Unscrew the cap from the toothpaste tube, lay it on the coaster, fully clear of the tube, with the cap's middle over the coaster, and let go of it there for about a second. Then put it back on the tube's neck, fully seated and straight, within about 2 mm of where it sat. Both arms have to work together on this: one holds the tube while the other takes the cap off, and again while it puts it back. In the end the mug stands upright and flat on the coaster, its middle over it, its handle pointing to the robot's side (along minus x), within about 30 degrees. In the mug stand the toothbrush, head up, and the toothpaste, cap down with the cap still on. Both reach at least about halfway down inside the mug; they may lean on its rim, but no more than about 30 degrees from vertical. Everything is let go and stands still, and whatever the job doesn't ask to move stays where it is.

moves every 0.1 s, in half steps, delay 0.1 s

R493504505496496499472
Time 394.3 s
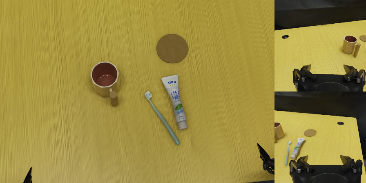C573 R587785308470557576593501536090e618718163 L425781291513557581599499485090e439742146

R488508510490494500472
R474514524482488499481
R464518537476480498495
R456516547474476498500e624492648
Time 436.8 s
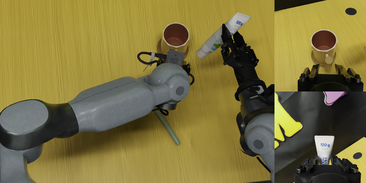C573 R560766377482521596583556503035e624762228 L528814372510582556598500482043e441728296

R481510519511486484490 L480496436481482491500e467530476
R478514523513484480490 L479514432475476490500
R480516525516484478490 L476516439473474490500
R473516526516484478490 L482518448473474490500
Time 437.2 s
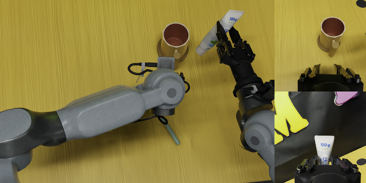C573 R556768380476515596588546515035e625761231 L522813359508589545600493497039e434732292

R475516526516484478490 L484520461473474491500
R475514526518484479490 L491522466473476493500
R477516527518486479490 L489524470472474495500
R475516526518486479490 L493524468472474495500
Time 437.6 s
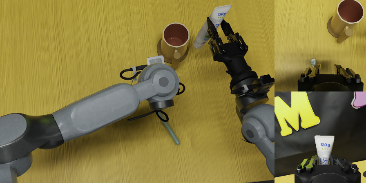C573 R551770385467507594591529530035e626760237 L519818350506596527598489518039e434735290

R475514526520486479490e498496536 L493522470472474497500
R487510518510492487490 L496514485484484499500e511486510
R490512514508494489490 L498512489486486500500e508484511
R483506515512492488490 L494512485484484501500
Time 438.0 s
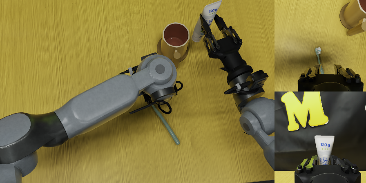C573 R547772389460501592591514539035e625760242 L517822344505599511594492534039e436736291

R485512516512494488490 L494512485486484502500
R490508511507496493490 L500508490490490500500
R490506509505496495490 L499508492492492501500
R490504509507496493490 L500508490492492501500
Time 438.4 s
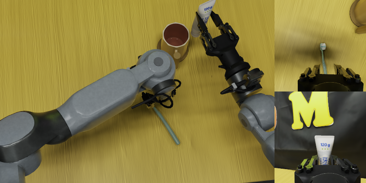C573 R544773392457498590590505543035e624760245 L516824341504600502590496543039e438736291

R490504509507496493490 L500508490492492501500
R491506507507496495490 L502506490492492501500
R491504507505496495490 L501506492492492501500
R493506505503496496490 L501504494494494499500
